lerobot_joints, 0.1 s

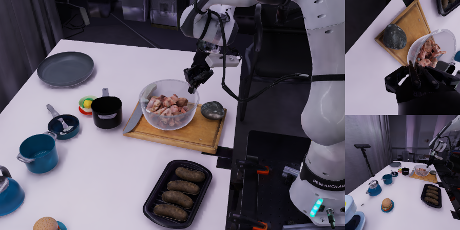R joints -42 30 -8 -118 40 139 -37, 411 -401 111, 25 24 -94, 66 66 35, 10. Camera 260 712 970, 15 -74 -66, -98 -20 0
{"j1.pos": -42.1, "j2.pos": 29.6, "j3.pos": -7.9, "j4.pos": -118.0, "j5.pos": 40.5, "j6.pos": 139.3, "j7.pos": -36.6, "grip.pos": 11}

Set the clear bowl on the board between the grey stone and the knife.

{"j1.pos": -42.2, "j2.pos": 30.5, "j3.pos": -7.4, "j4.pos": -117.7, "j5.pos": 41.0, "j6.pos": 139.3, "j7.pos": -36.7, "grip.pos": 0}
